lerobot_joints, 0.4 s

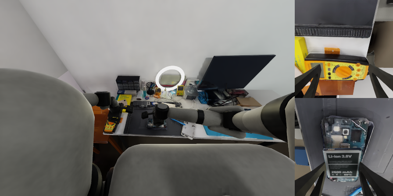R joints -33 25 -74 -111 -42 74 -75, 388 -8 43, -2 0 -100, 100 2 -2, 56. L joints -54 70 -77 -117 -4 36 -52, 393 256 100, 0 0 -100, -100 1 0, 82. Torso joints 686. Base. Camera 66 60 617, 70 0 -71, 0 -100 -1
{"right_j1.pos": -33.0, "right_j2.pos": 24.8, "right_j3.pos": -73.7, "right_j4.pos": -111.3, "right_j5.pos": -42.0, "right_j6.pos": 74.3, "right_j7.pos": -75.2, "right_grip.pos": 62, "left_j1.pos": -53.9, "left_j2.pos": 70.4, "left_j3.pos": -77.1, "left_j4.pos": -117.5, "left_j5.pos": -4.1, "left_j6.pos": 36.4, "left_j7.pos": -51.9, "left_grip.pos": 91, "t1.pos": 686.2, "forward.pos": 0.0, "left.pos": 0.0, "turn_left.pos": 0.0}

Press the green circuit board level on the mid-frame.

{"right_j1.pos": -31.8, "right_j2.pos": 24.3, "right_j3.pos": -73.5, "right_j4.pos": -110.1, "right_j5.pos": -42.3, "right_j6.pos": 73.4, "right_j7.pos": -74.3, "right_grip.pos": 52, "left_j1.pos": -53.9, "left_j2.pos": 70.4, "left_j3.pos": -77.1, "left_j4.pos": -117.5, "left_j5.pos": -4.1, "left_j6.pos": 36.4, "left_j7.pos": -51.9, "left_grip.pos": 93, "t1.pos": 686.2, "forward.pos": 0.0, "left.pos": 0.0, "turn_left.pos": 0.0}
